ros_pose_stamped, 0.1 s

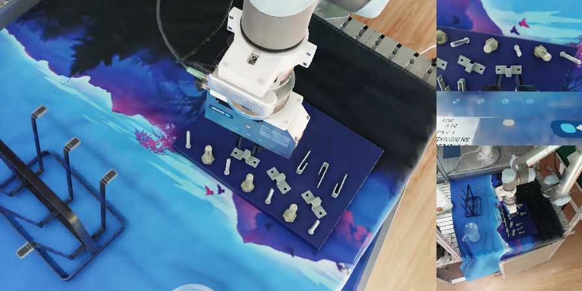R 365 196 54, 0 -1 -100, 24 -97 1, 21. Camera 704 390 725, -39 -30 -87, -68 73 5
pose: {position: {x: 0.3654, y: 0.1959, z: 0.0535}, orientation: {x: 0.993, y: 0.121, z: 0.000, w: 0.004}}
gripper: {position: 0.0212}

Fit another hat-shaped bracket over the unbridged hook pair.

pose: {position: {x: 0.3695, y: 0.1974, z: 0.0480}, orientation: {x: 0.993, y: 0.122, z: 0.000, w: 0.005}}
gripper: {position: 0.0192}
